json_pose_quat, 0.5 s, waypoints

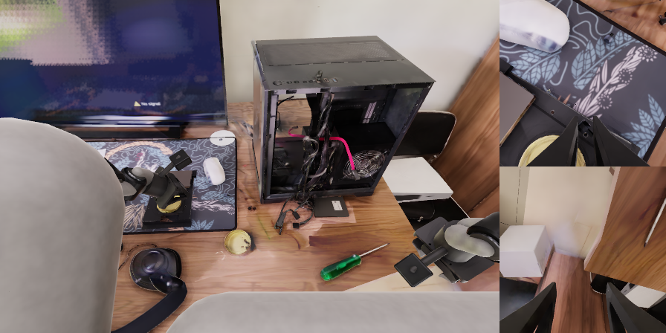R 279 -319 115, 8 -20 -98, 91 41 -1, 42. L 499 242 65, 35 -50 -79, -81 -59 2, 13. Base. Camera 64 60 616, 70 0 -71, 0 -100 0
{"right": {"position": [0.279, -0.319, 0.115], "rotation": [0.088, 0.541, 0.834, -0.062], "gripper": 0.042}, "left": {"position": [0.499, 0.242, 0.065], "rotation": [0.154, 0.845, -0.424, 0.287], "gripper": 0.013}, "base": [0.000, 0.000, 0.000]}

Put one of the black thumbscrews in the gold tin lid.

{"right": {"rotation": [0.088, 0.540, 0.835, -0.062]}, "left": {"position": [0.506, 0.289, 0.055], "rotation": [0.163, 0.824, -0.462, 0.283], "gripper": 0.000}}
